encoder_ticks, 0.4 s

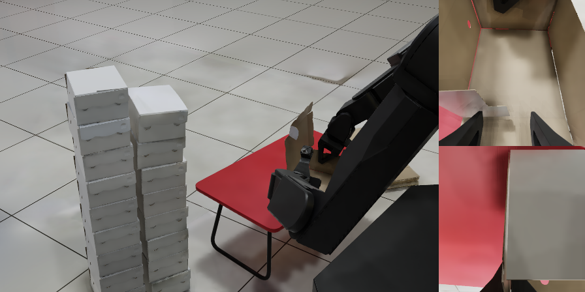R joints -50 34 97 -88 95 44 -27, 427 -168 44, 36 9 -93, -24 97 1, 1. L joints 24 -18 -52 67 18 -37 -12, 381 -21 36, 19 -80 -58, -97 -24 1, 40. Camera -272 1057 871, 58 -65 -49, -75 -66 -1
1477,2432,3156,1043,3124,2553,1738,1,2320,1842,1457,2806,2247,1625,1910,40

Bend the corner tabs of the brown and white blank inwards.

1477,2432,3156,1043,3124,2553,1738,0,2307,1800,1462,2844,2259,1617,1905,35
